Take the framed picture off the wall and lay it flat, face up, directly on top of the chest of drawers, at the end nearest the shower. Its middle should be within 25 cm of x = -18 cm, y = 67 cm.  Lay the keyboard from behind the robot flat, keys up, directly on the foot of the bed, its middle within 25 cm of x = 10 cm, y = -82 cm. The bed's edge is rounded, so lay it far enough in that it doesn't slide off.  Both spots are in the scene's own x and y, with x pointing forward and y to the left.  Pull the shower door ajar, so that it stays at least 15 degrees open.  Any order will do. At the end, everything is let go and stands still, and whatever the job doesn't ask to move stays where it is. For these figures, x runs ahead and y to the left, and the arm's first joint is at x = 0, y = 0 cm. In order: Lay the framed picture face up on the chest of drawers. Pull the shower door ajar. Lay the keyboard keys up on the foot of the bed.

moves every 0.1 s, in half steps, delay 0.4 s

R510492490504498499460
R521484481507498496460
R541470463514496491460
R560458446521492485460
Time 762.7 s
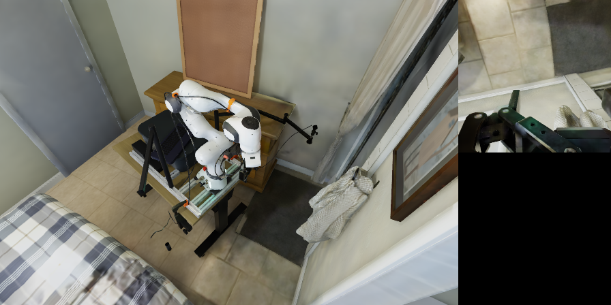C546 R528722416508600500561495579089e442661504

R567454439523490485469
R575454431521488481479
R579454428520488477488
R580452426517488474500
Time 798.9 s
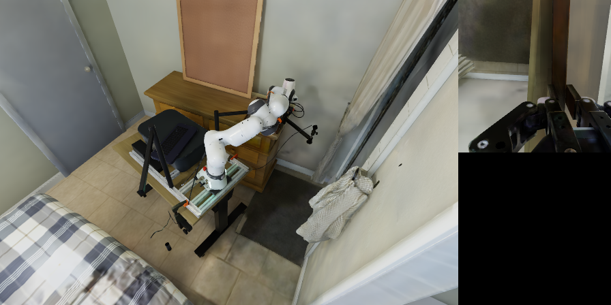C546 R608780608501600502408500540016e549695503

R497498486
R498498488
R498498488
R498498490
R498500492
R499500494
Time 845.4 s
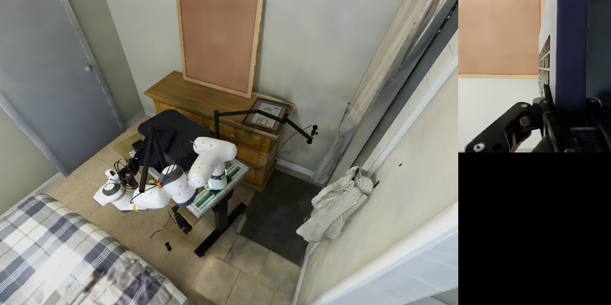C546 R358760481540501592498600500026e440718401

R438470437512500489490
R439472441512500491490e430536554
R453476459512500491490e440528547
R458478466511500492490
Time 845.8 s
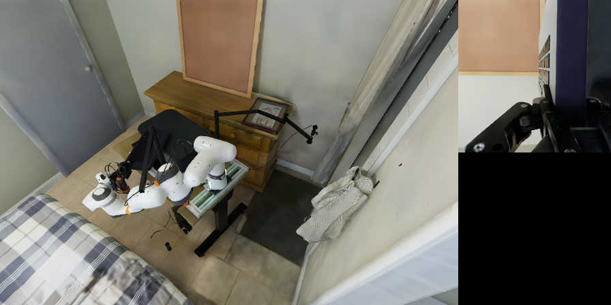C546 R350757471540502592498600498026e434719405

R463478471511500494490
R467476470511500494490
R470478472511498492490
R473480477511498492490
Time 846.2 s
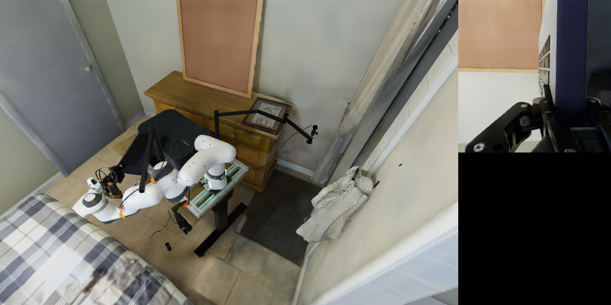C546 R343756464540501591499600499026e426723411

R477482480511498492490
R480482484511498492490
R481482486511498492490e464526544
R481482486509498492490e462530551
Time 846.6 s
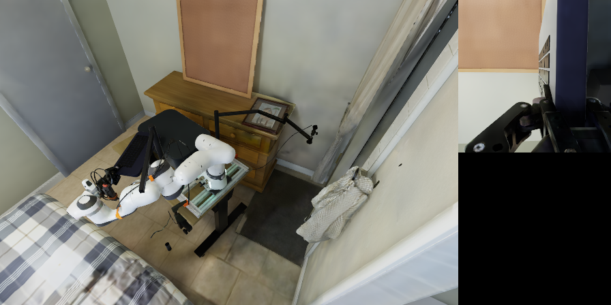C546 R339755460541502591498600499026e421726416

R483482487509498492490
R486482493507498494490
R489484496507498494490
R493486497507498494490
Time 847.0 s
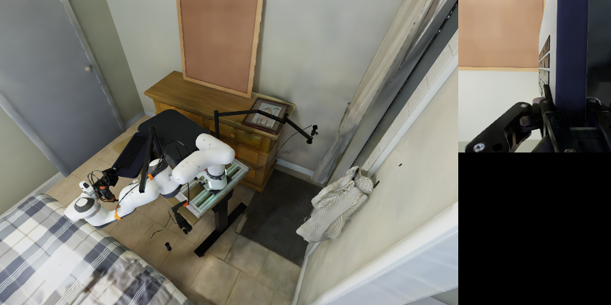C546 R337754457541500591500600501026e417729420

R497486496509498494490
R497486496509498494490
R498488498507498494490
R498492500505498495490
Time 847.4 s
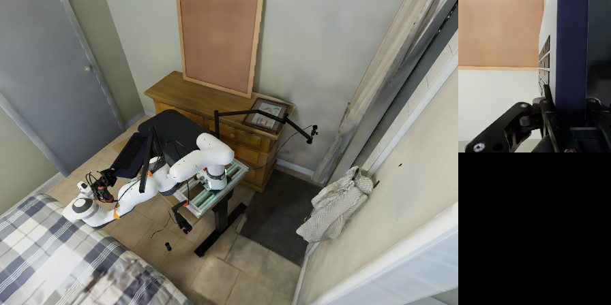C546 R336754457541501591499600500026e414731424

R498496502
hold
hold
hold
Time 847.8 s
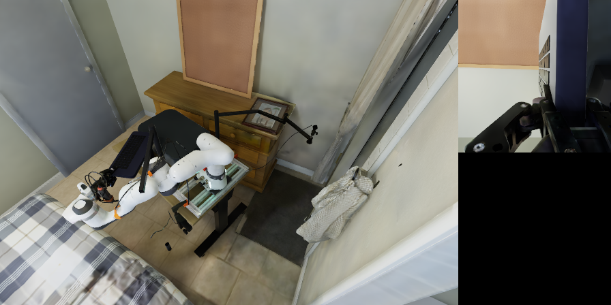C546 R336753456540497592501600503026e414732425

hold
Re500498500
R497500505e500498500
R492500510504498499490e500498500
R483502516506494501490e500498500
R474504520510490498490e502496498
R466510522512486498490e503494495
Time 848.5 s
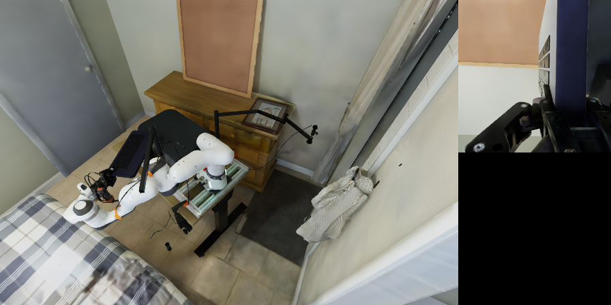C546 R336752456540495592502600504026e414733425

R460514523512482498490e504490491
R455518520512478499490e508484488
R448522515512472499490e509480484
R444528506512468498490e510476481
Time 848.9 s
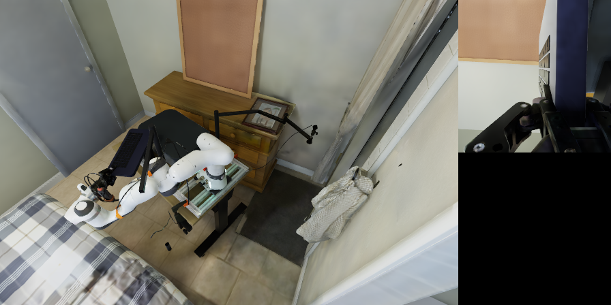C546 R333752458536489593505599510026e414734426

R440534494511462496490e512472479
R435544481511458494490e512470479
R431552463509452492490e512466479
R429562443506446489490e513462477
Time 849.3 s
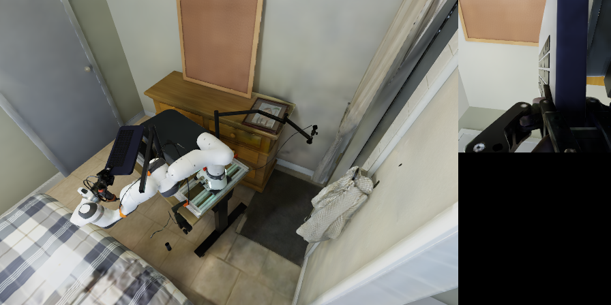C546 R325755460523479595507598520026e414735425

R428572421501440487490e515456474
R433578396497434486490e515450474
R440584372493430487490e517446474
R451586345489426486490e515440476
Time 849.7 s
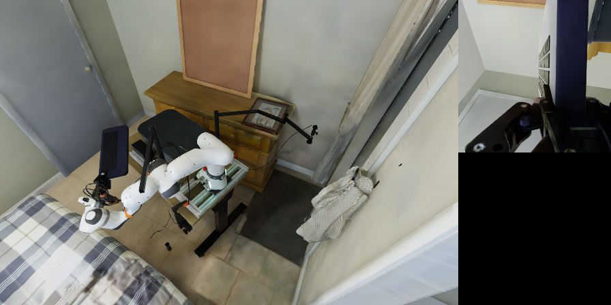C546 R314762454498471596509595529026e416734423

R464586322485424485490e516438478
R480582300481422486490e514434481
R499574282476422485490e515432483
R519562269474422485490e513430485
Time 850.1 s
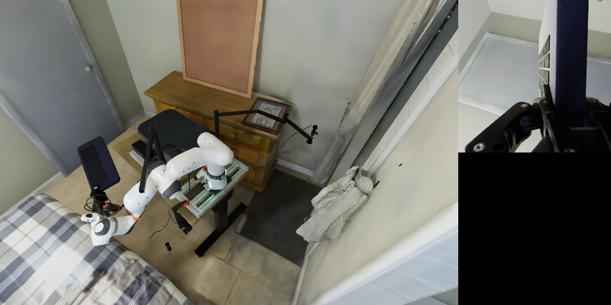C546 R302775434462471588507594534026e418732420

R539550261470422486490e512428487
R559534259468424486490e511428492
R577520263468428486490e509428494
R589504275468432486490e509430496
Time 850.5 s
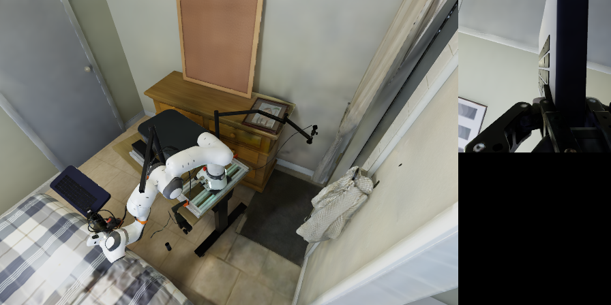C546 R299788398426482565503595530026e421728416

R597492291469436488490e508432500
R601480311469440490490e507436503
R599474338471448490490e503440505
R590470366474454491490e502444508
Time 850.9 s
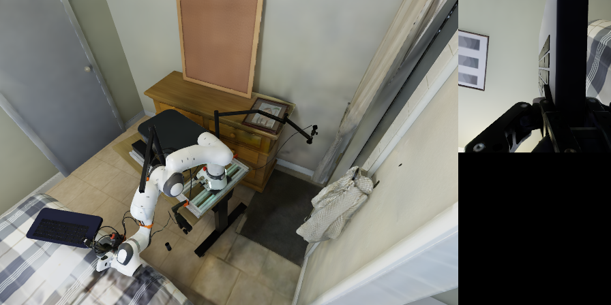C546 R310794357405494532500598520026e423723413

R578470396476464491490e500450508
R560474428480472492490e498454511
R539480461484482493490e496462511
R518488490487490495490e494466511
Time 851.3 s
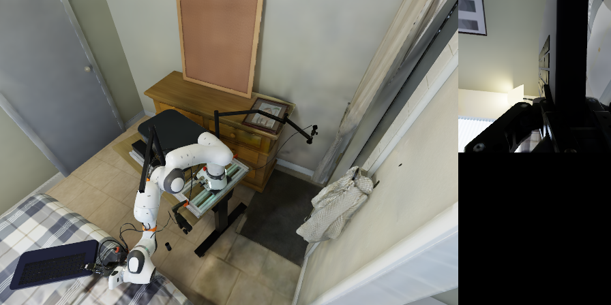C546 R325791325400500502500600509026e425718412

R504492509489496494490
R495494517489498494490
R495494517491500496490
R497492515491500496490
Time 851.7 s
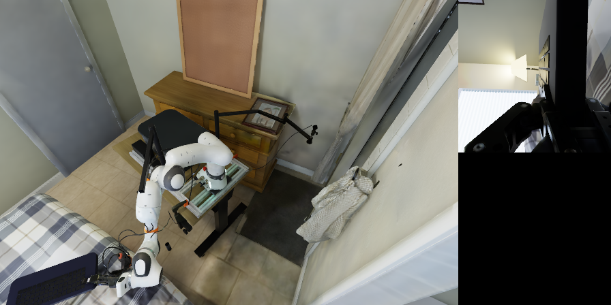C546 R334789313401501490500600505026e426716412

R499490513491500496490
R500492510491500496490
R500494510493500497490
R500498508
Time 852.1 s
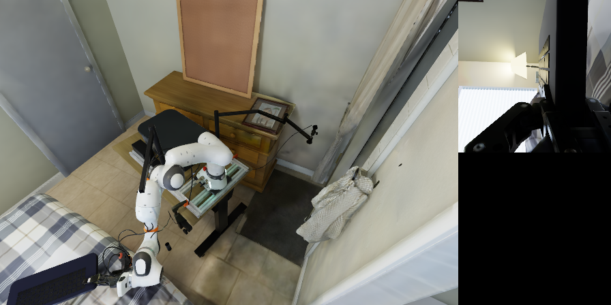C546 R334789314401501489501600504025e425715412

R501502506
R501504504
hold
hold
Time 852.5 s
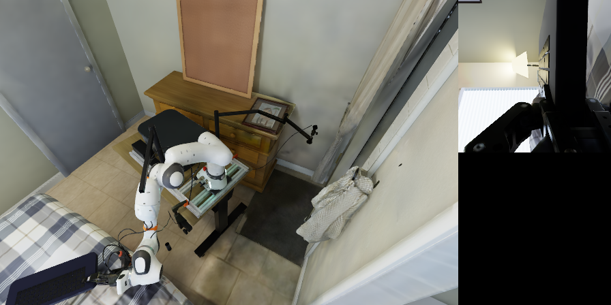C546 R333787315401502489502600500025e425713413

hold
R499498496
R499498496
R501498496
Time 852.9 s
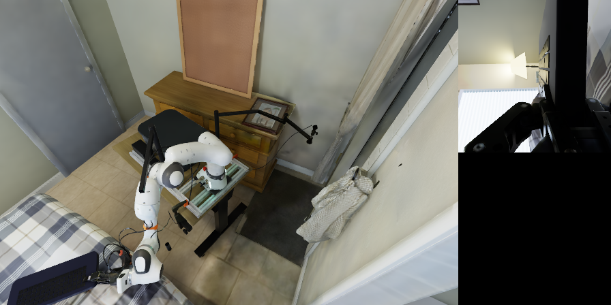C546 R334788316401503489503600500025e425712413

R501498496
R499498496
R499498496
hold
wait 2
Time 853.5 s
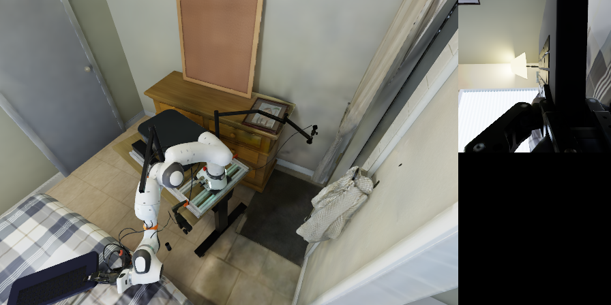C546 R334788316401503489503600500025e425712413

R502508498500500498490
R507516494502498498490
R520538490501494496490
R532556485501490494490
R542570485502488491490
R542574485502488491490
R538566488501488494490
R529556490501488494490
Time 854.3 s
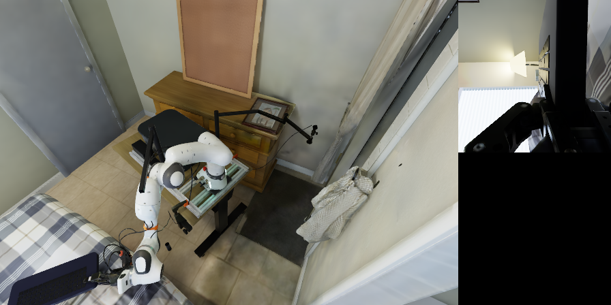C546 R335790314401504487504600501025e426712413

R521546492501490496490
R517538492501492496490
R513532495501492496490
R511530494501494496490
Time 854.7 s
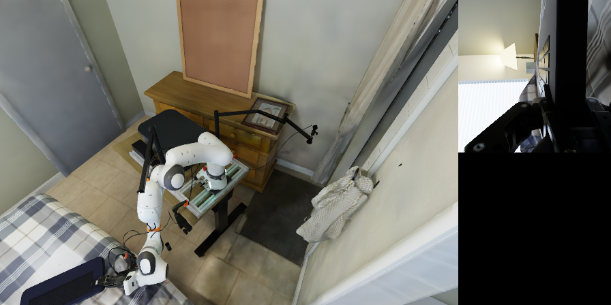C546 R341799312402509483509600502025e426714412

R509530496501494496490
R505530497501496494490
R504526499
R502524500
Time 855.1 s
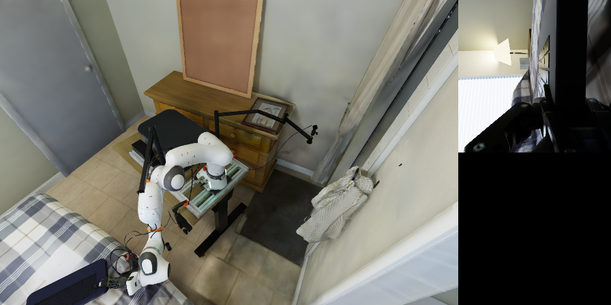C546 R343803312403512481511599503025e426716411

R500524500
R498522500
R498520500
R498516500
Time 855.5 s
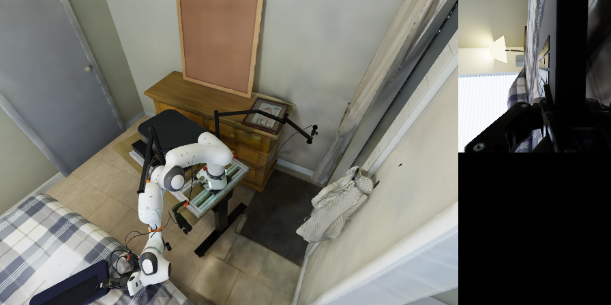C546 R343805311403514480513599503025e426716411

R498514498
R496514499
R496514499
R498512498
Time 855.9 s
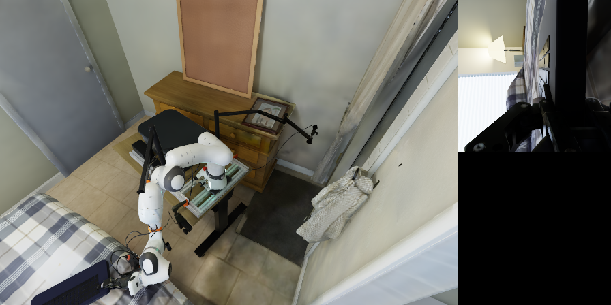C546 R344806312403514480514599504025e426717411

R498510498
R499506496
hold
hold
hold
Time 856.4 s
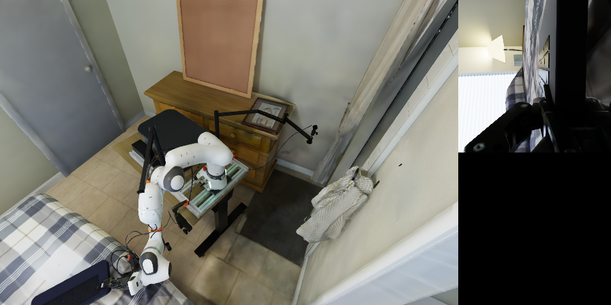C546 R343808312403514479514599504025e425717412

hold
hold
hold
R502500502502500498540
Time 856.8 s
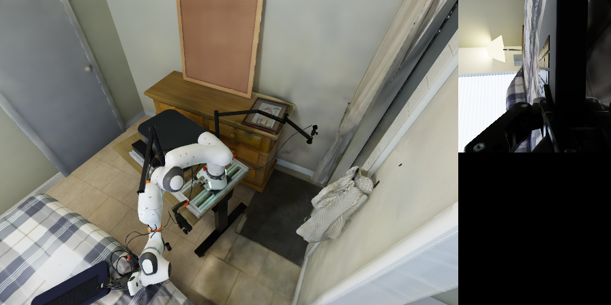C546 R343808311403514479514599503025e425718412

R502500502502500498540
R502500502502500498540
R503504504504500497540
R501506506504500497533
R501506506504500497523
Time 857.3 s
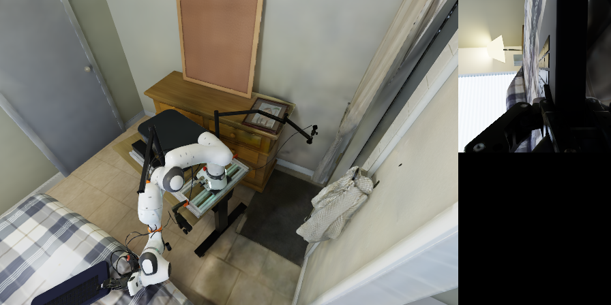C546 R343807311403514479514599502034e425718412

R501506506502500498514
R503506505502500498505
R503506505
R503504505
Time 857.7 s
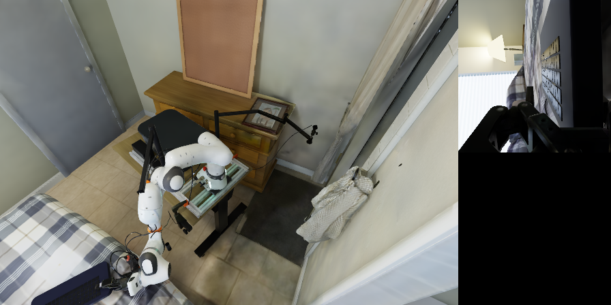C546 R343807311403514479514599503070e425718412

R501504504
hold
hold
hold
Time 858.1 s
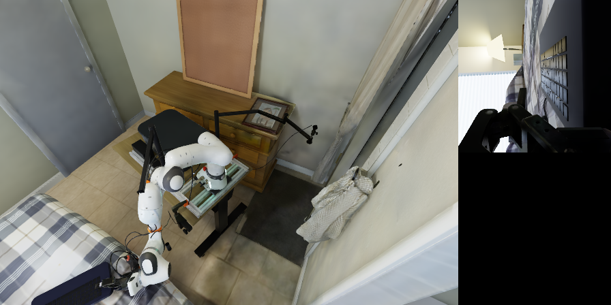C546 R343807311403514479514599503075e425718412

hold
R508498500501502496500
R514500499502502491500
R531504500504504479500
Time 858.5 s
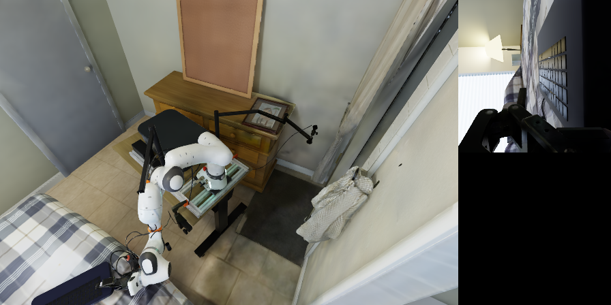C546 R343808311403515479515599504075e425718412

R543506499506504470500
R549504500505504466500
R549502500506504468500
R544500503505502474500
R538492504504502481500
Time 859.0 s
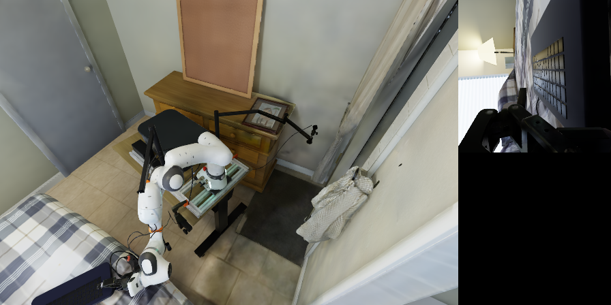C546 R346810311405524482524597505075e424717413

R534482505503502485500
R524476507502500491500
R518474506
R510488510
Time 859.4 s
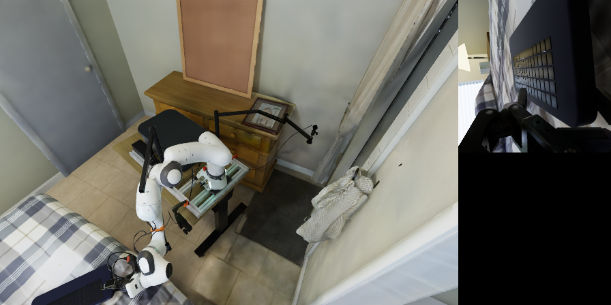C546 R352810311409539485538592506075e424712415

R506500511
R502508512
R502512510
R502510508
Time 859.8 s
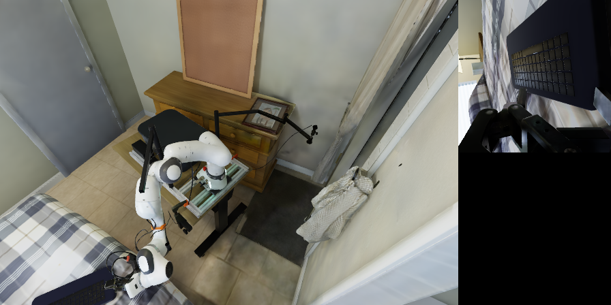C546 R355805310410541485541591506075e423708416

R501510506
R501508506
R501506504
R498504502
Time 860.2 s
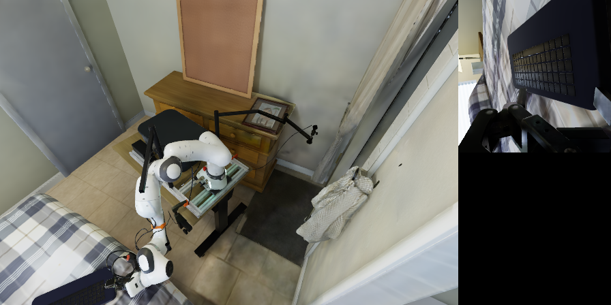C546 R356805311410542485541591507075e423707416

hold
hold
hold
hold
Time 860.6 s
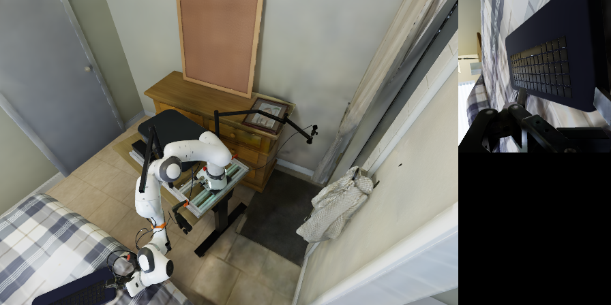C546 R356806311411542485542591507075e423707416

hold
hold
hold
hold
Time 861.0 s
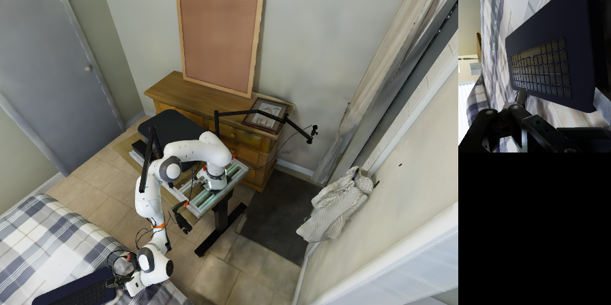C546 R356806312411542485542591507075e423707416

hold
hold
hold
hold
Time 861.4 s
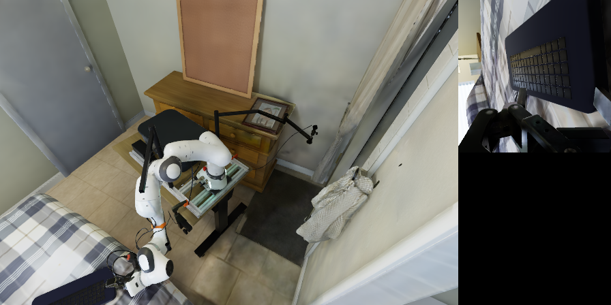C546 R356806312411542485542591507075e423707416

hold
hold
hold
hold
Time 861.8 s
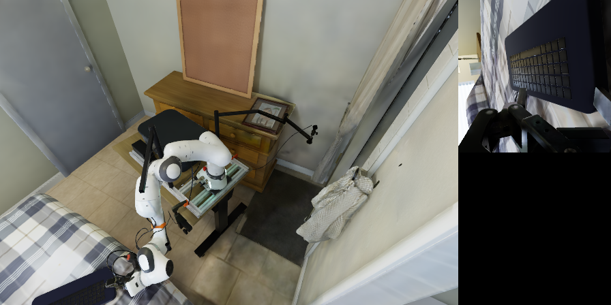C546 R356806312411542485542591507075e423707416

done
